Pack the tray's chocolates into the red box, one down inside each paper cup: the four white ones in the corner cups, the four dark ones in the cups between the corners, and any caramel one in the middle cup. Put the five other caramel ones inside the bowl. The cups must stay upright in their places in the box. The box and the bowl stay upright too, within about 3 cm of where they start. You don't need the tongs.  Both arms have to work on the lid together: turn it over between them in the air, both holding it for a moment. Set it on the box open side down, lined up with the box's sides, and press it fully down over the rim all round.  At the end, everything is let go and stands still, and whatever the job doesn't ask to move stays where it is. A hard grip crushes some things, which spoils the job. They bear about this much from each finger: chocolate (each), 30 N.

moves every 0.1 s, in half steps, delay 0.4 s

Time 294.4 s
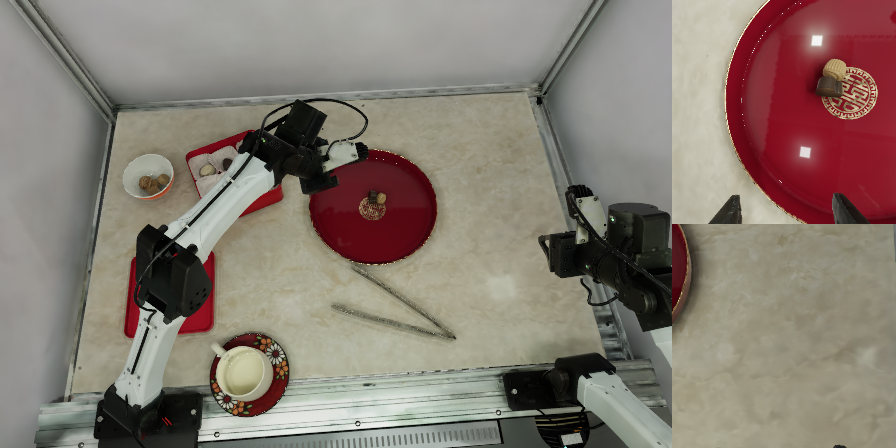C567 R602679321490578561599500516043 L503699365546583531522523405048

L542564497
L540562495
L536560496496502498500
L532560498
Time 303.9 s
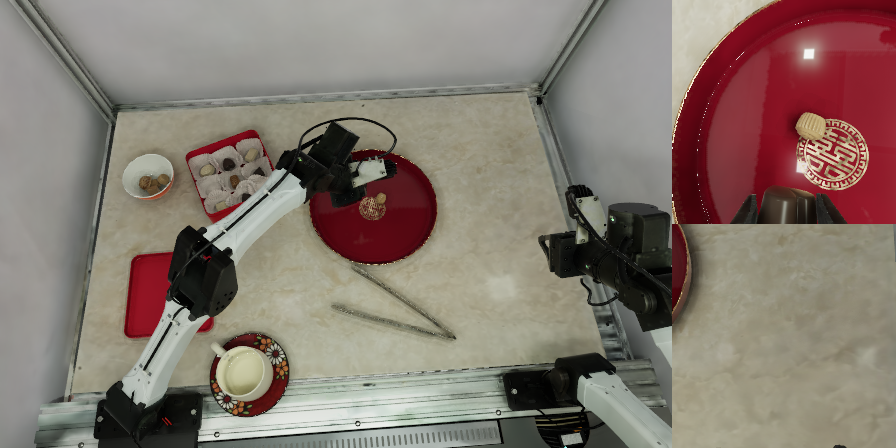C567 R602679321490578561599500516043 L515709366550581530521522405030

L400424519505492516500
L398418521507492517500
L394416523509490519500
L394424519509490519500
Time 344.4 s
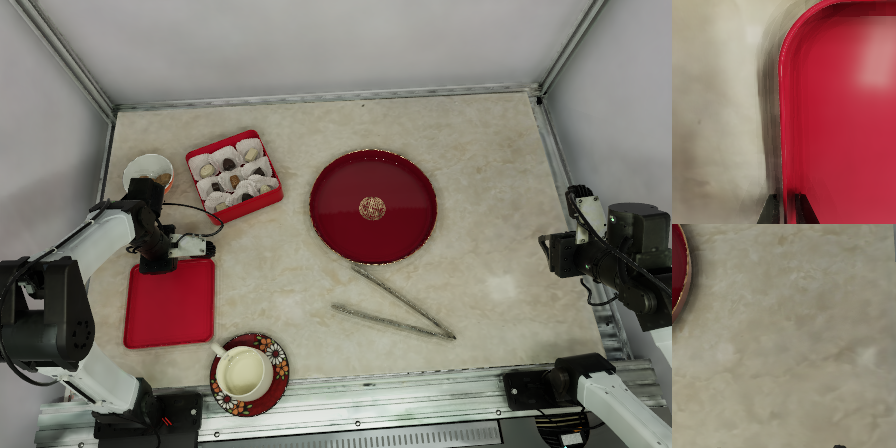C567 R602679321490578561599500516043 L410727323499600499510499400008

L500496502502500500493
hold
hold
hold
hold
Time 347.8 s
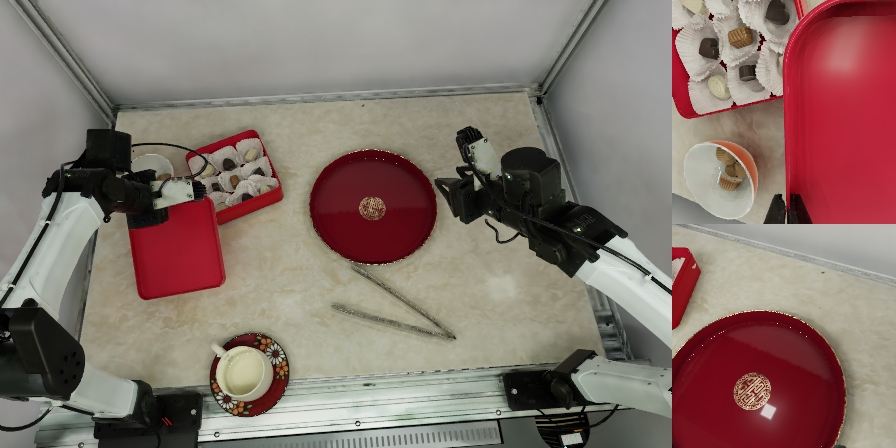C567 R549664346453556568584505554043 L417691345515591538520535408002

R405446516521488521500 L532398566548504475499
R405450506519488521500 L532394566550506475499
R406454500517488521500 L532396564548506475499
R402454491516488523500 L532394558550508475499
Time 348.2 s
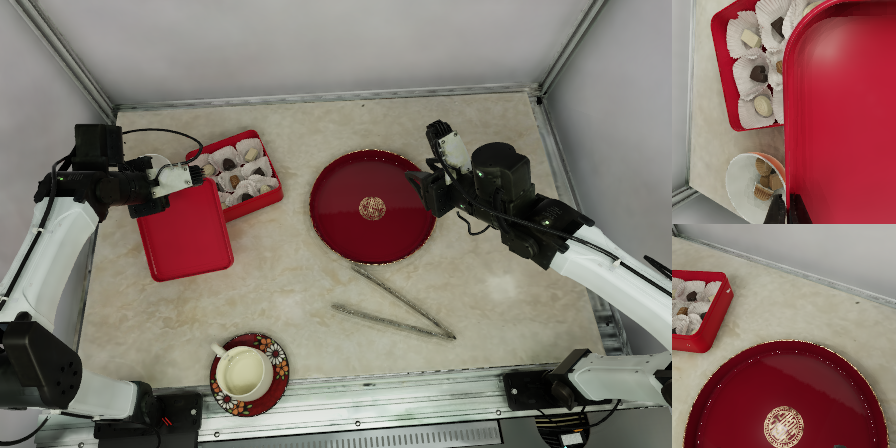C567 R535662348445549567579507560043 L420683351522583552523547415002

R403454485516488523500 L532394554550508475499
R407456482514490523500 L533396550550510475499
R407454482514490525500 L533400542548512477499
R407454482514490525500 L534406536546514477499
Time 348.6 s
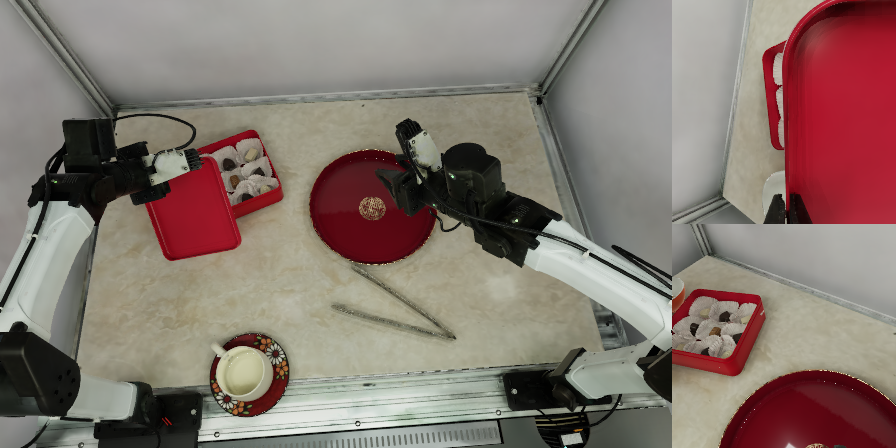C567 R521660347437543565574508567043 L424674358529571564527558423002

R411456484514492525500 L534410530546514479499
R409458482512490525500 L534408526548516479499
R405456479512490525500 L534404524550516479499
R409454480512490525500 L535400522550518479499
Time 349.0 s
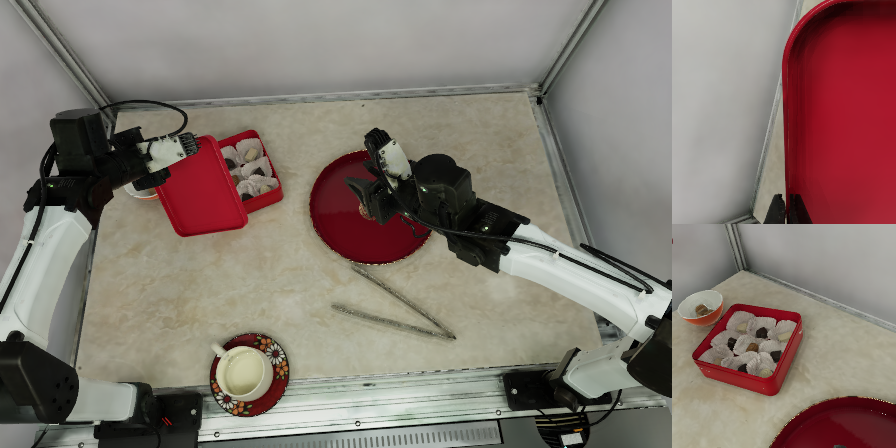C567 R508659343429536560567510573043 L427664363537556574531568434002

R409456484512490525500 L535398522550518479499
R417460488510492523500 L533400518547518481499
R424462495509494521500 L529406516545516483499
R436464498509496519500 L527416512541514485499
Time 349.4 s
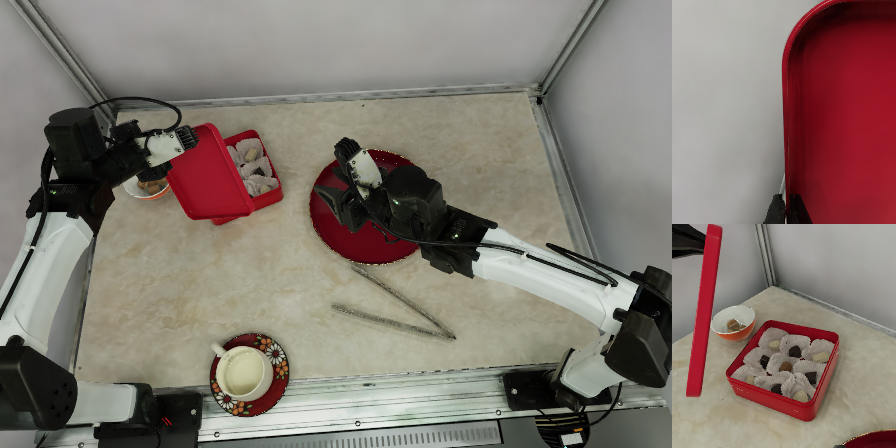C567 R494659339422529556561512578043 L430657365544541580534575443002

R450466505507498517500 L522432507533512488499
R459468509505500514500 L516446505525508492499
R467472514505500512500 L512456505518506495499
R471474512503500510500 L508464505514506497499
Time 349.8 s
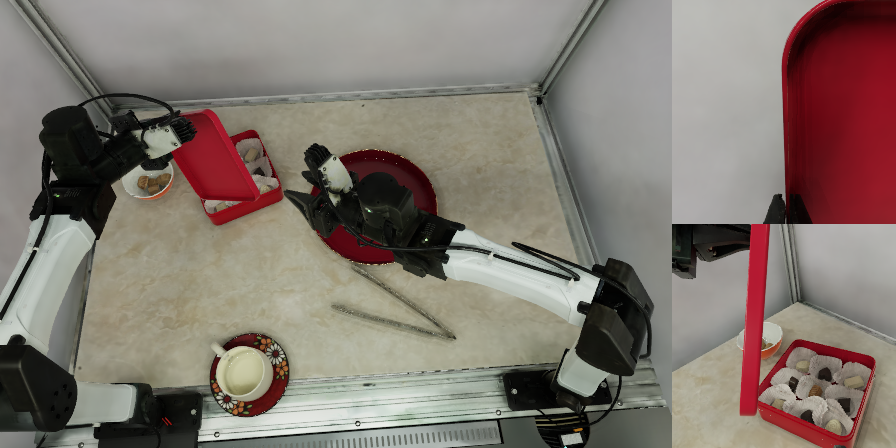C567 R483658337418523553556513582043 L433649367550525583536580453002

R475478510503500508500 L508468503514506497499
R475478510503500508500 L508468505514504497499
R477480508501500508500 L506470504512504497499
R477484508502500506500 L504478504510502499499
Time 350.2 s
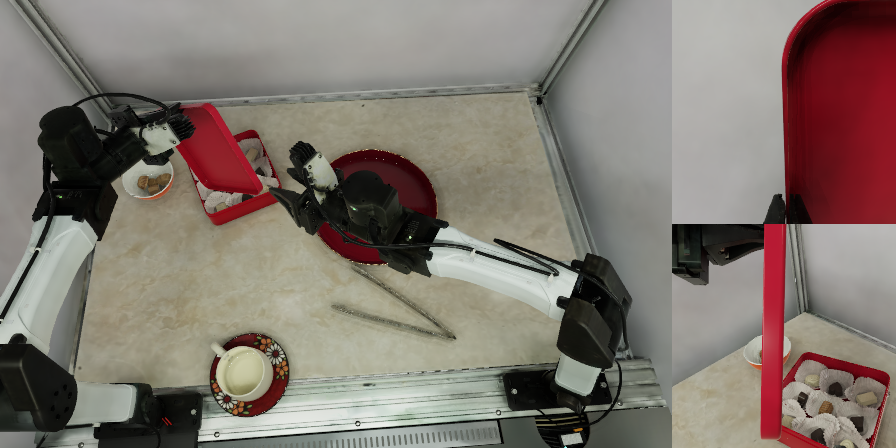C567 R478657338417521553555513582043 L434646368552520583537582456002

R484486505 L502486504506502498499
R488488501 L500492504
R492488499 L500496504
R492488499
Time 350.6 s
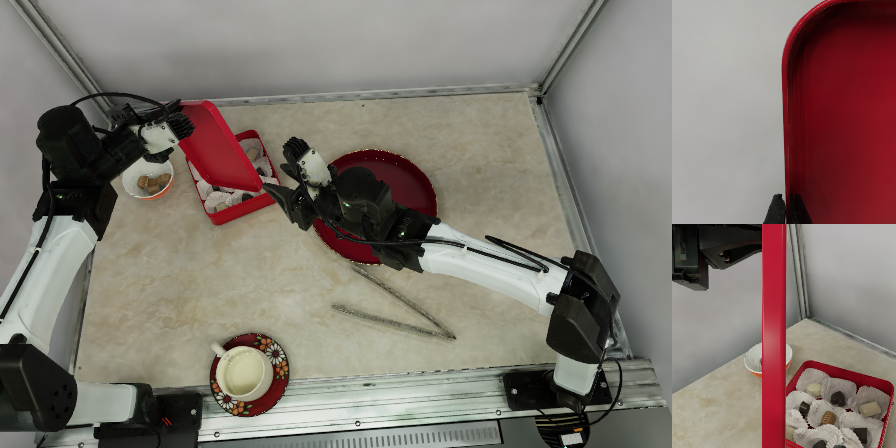C567 R475656340417519553555513582043 L435643368554516582538583459002

R494488500 L498502504
R492488499 L498502504
R494490500 L498502504
R496494500 L498502504
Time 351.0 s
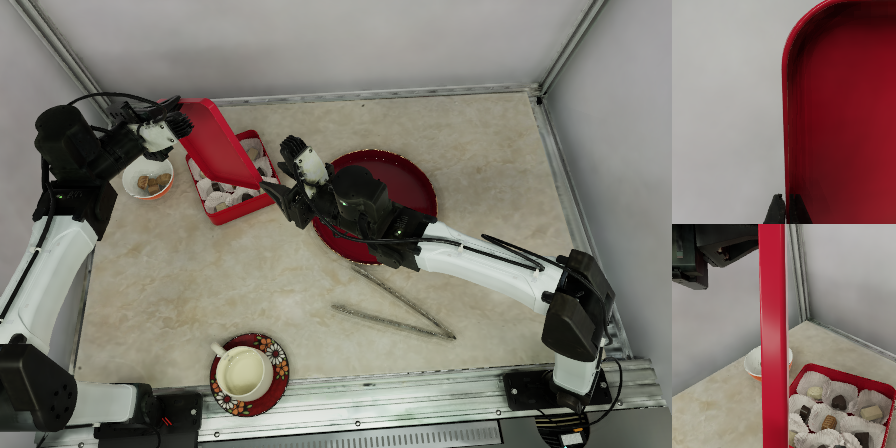C567 R475656340417518553555513582043 L435642368555514582538584461002

L498502504
L498504504
L498506502
L498506502
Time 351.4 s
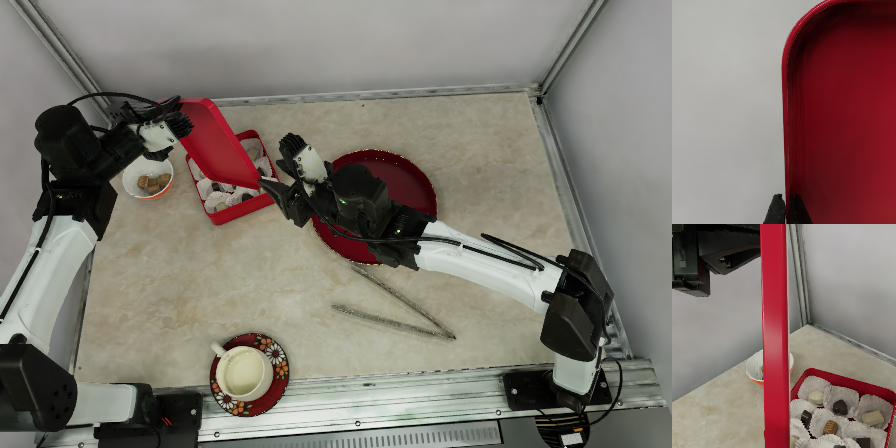C567 R474654341417517553555513582043 L435642368555514582538584461002

L498506500
L498504500
L498504500
L498504500
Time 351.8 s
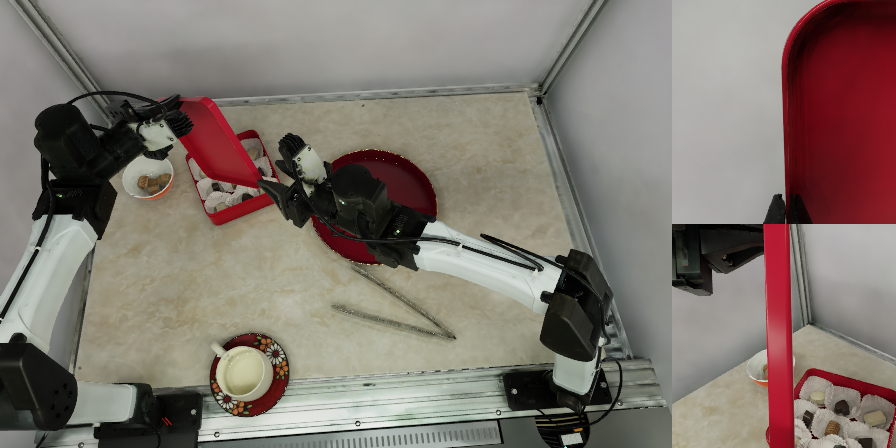C567 R474655340417517553555514582043 L435641368555514582538584461002

L498504500
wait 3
R485498507502504500500
R471498512502506498500
R473498512502506498500
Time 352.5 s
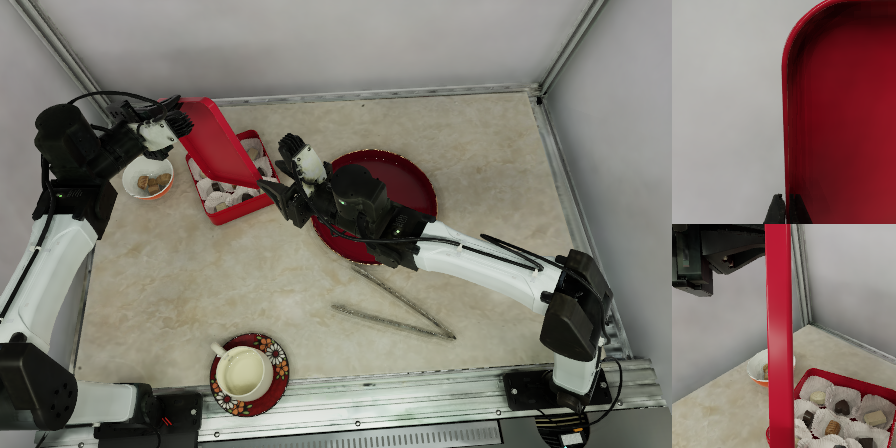C567 R474655340417517553555514582043 L435642368555514582538584460002

R475508512
R483514513498502494500
R487510515
R487510515
R491512513
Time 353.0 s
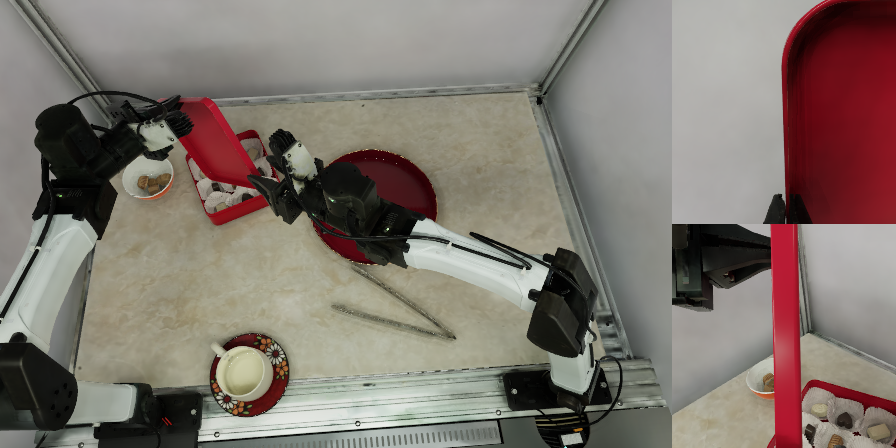C567 R469654341417515554556514582043 L435642368555514582538584460002

R491510513
R491512515
R491510515
R493508514
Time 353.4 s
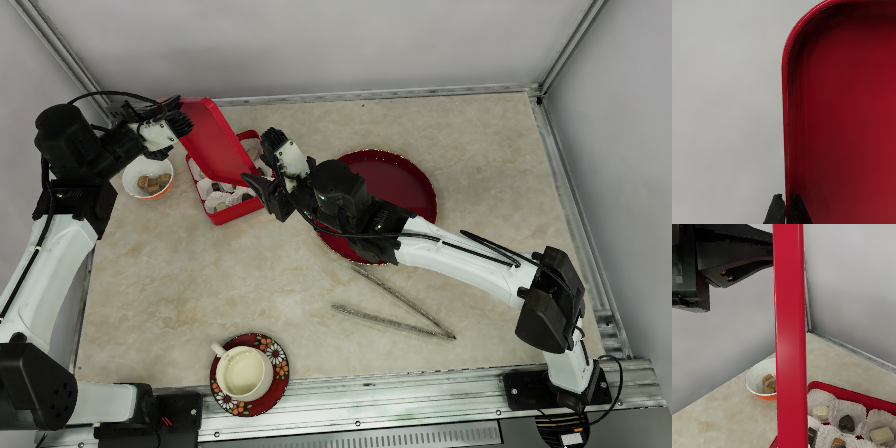C567 R466654343417516554556513582043 L435642368555514582538584460002

R497508512
R499508510
R501508510
R503506508
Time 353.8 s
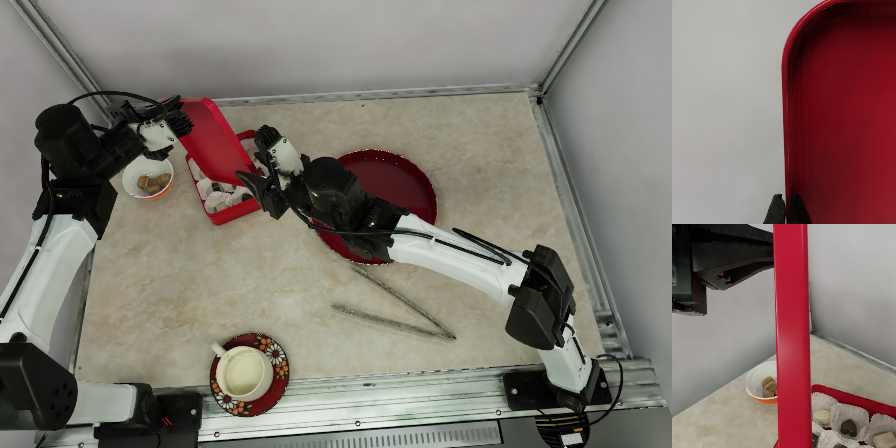C567 R464655345417516554556513582043 L435642368555514582538584460002

R503508508
R504506506
R504506506500502498460
R504506506500502498460
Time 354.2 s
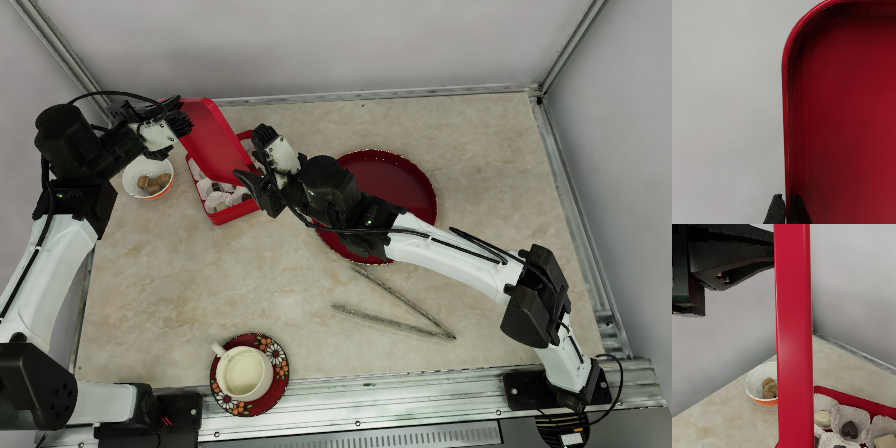C567 R463655345418516554556513582043 L435642368555514582538584460002

R504504504500502498472
R498502498500498500486
R498502498500498500486
R498502498500498500486
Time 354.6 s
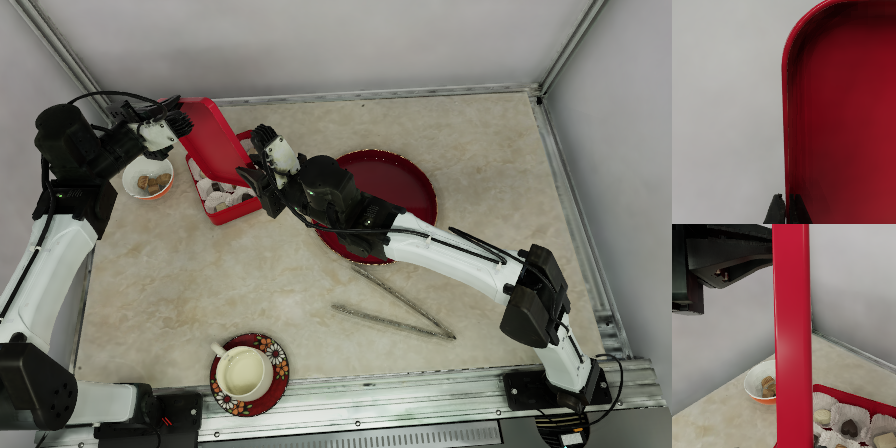C567 R464655346419517556558513581014 L435642368555514582538584460002

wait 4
L500500500500500500523
L500500500500500500523
L500500500500500500519
R502494500
R502486498
R502486498
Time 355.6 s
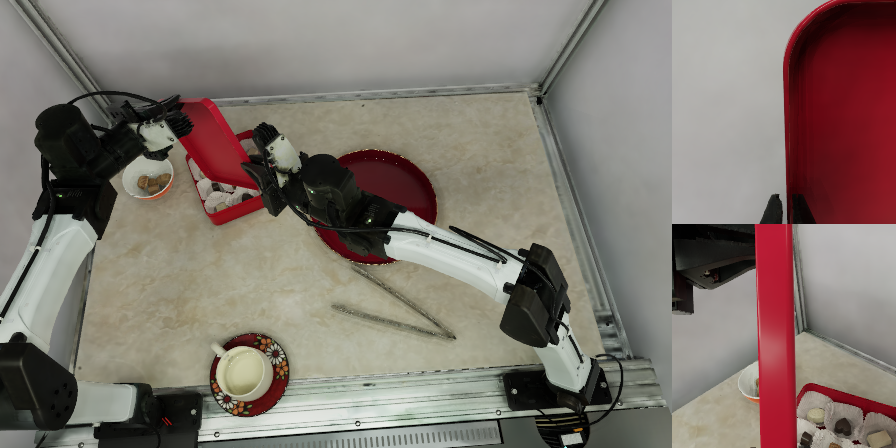C567 R464656346419518555558513581014 L435642368555514582538584460023

R502486498
R502486500
R502486500 L493498487
R502488498 L486496477
R502486498 L471498452496498500500
R502488498 L457496427492496497500
R502488500 L461492429494496496500
R500494504508500495490 L471502432483492489500
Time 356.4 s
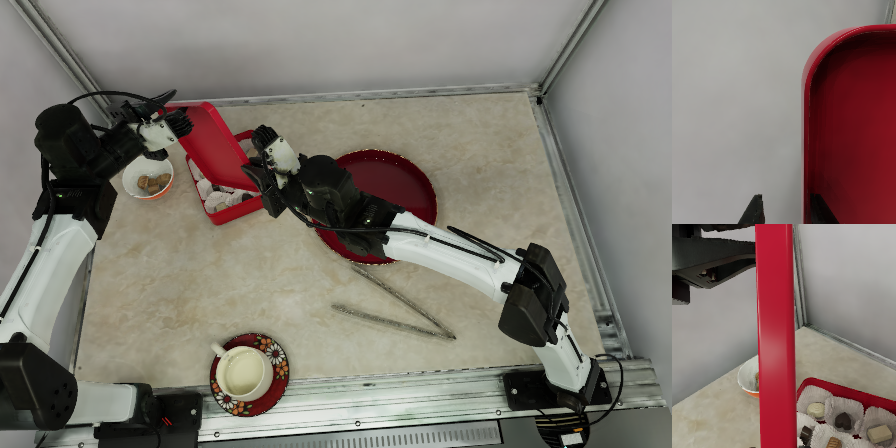C567 R464657346419519555558513581014 L435642368555515582538584460024

R496502506517498489490 L484526441471488480500
R491510513529498480490 L486552447456482473500
R487518517538496475490 L479562450450476470500
R482526523544496469490 L477560454450472469500
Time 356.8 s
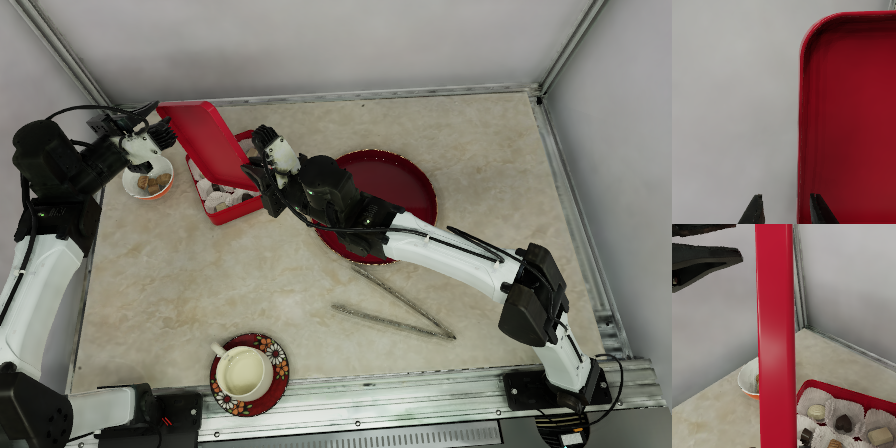C567 R464657346419518555558512581014 L429639359551513585540584463024

R476534526546496467490 L477562454448470468500
R476540528547496465490 L479566452448468468500
R478540529547498463490 L479566450448468468500
R482538531549498463490 L478570444450466470500
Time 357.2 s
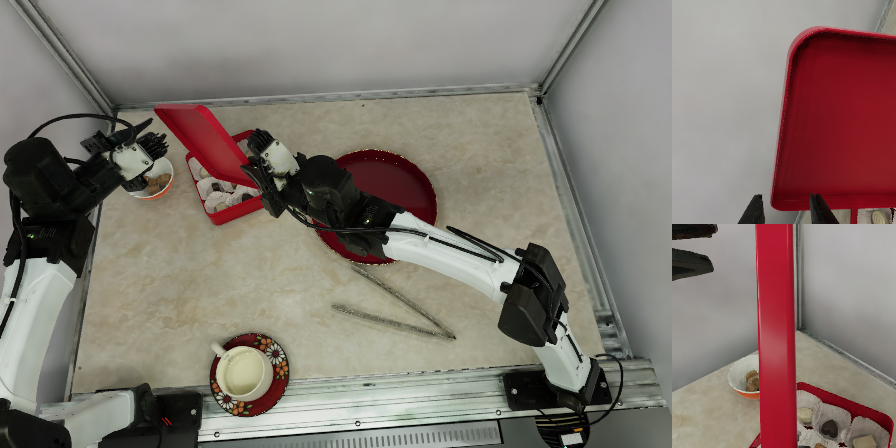C567 R463657347418517555556496583014 L427644352546522586553571453024

R484534533549500463490 L478572438450464470500
R486536533549500463490 L480572435450462472500
R488538535549500463490 L481572433452462473500
R490542535549500463490 L479574432452462473500
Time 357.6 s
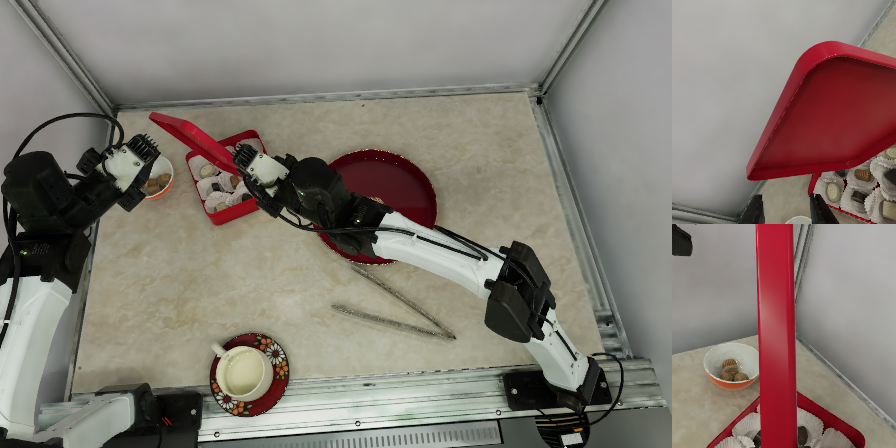C567 R459663348419518555549471582014 L423650346537534587569553450024

R489542537549500463490 L477578430452460473500
R491540537549500463490 L475578426452458475500
R491536537549502463490 L477576422453458477500
R492536536549502463490 L476576416455456479500
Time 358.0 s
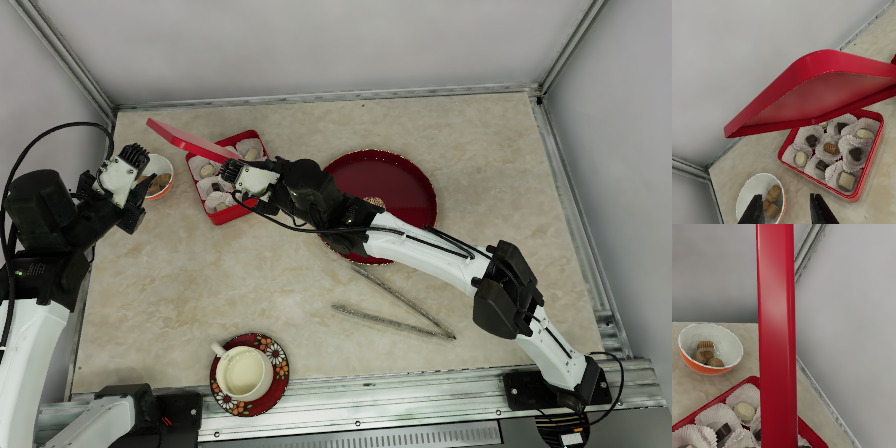C567 R457667350420519556540447575014 L421657338527546585582535455024

R492536536549500463490 L472576412457454481500
R492540536549500463490 L470578408457452481500
R494542536547500461490 L468578406457452483500
R496542536547502461490 L468576406457452483500
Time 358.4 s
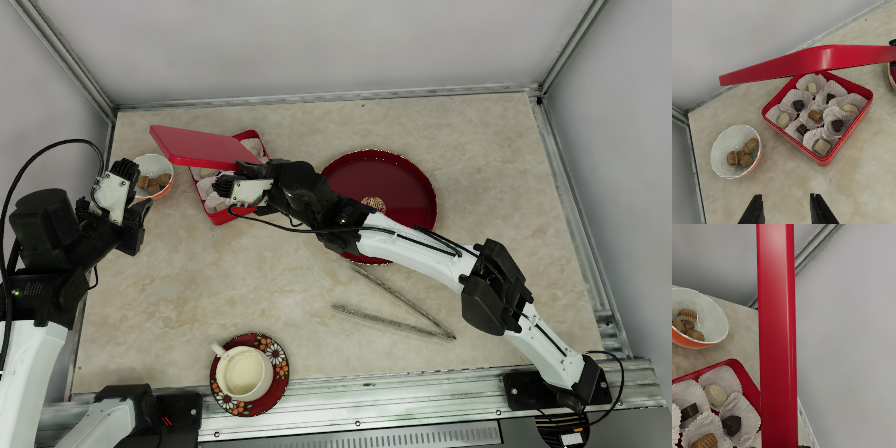C567 R455672353421519558528427562014 L418664329517558580593518467024

R496542534547502461490 L469576404457452483500
R498544534547500461490 L477562426465464488500
R498546532545500461490 L485548449472476492500
R498554532543500463490 L492534469482488497500
